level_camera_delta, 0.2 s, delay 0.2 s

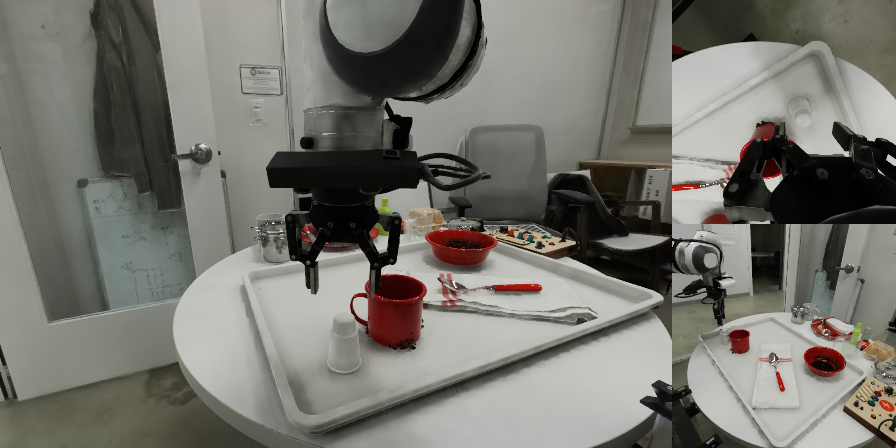R 3 181 380, -2 100 1, -99 -3 12, 65. Camera 300, -1 25 97, 100 3 0

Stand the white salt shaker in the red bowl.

R497502504499499496501
